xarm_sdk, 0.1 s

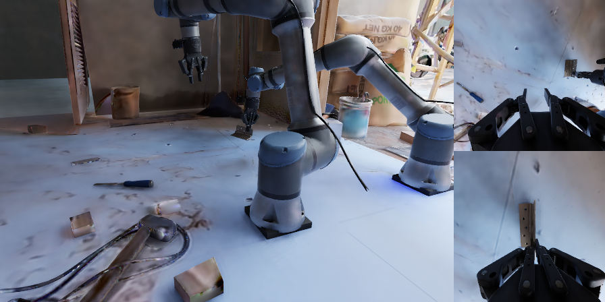R 728 41 47, -6 15 -99, 34 -93 -16, 4. L 629 351 327, 3 -9 -99, 34 -93 10, 42. Camera -551 666 447, 87 -34 -35, -36 -93 0
right.set_servo_cartesian([728.0, 41.0, 46.7, -170.7, 0.4, 20.1])
right.set_gripper_position(42)
left.set_servo_cartesian([629.4, 350.7, 326.7, 174.2, 0.0, 20.2])
left.set_gripper_position(404)

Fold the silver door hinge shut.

right.set_servo_cartesian([727.3, 45.9, 47.2, -181.0, 0.2, 20.1])
right.set_gripper_position(5)
left.set_servo_cartesian([629.2, 350.7, 326.6, 174.2, 0.1, 20.2])
left.set_gripper_position(407)
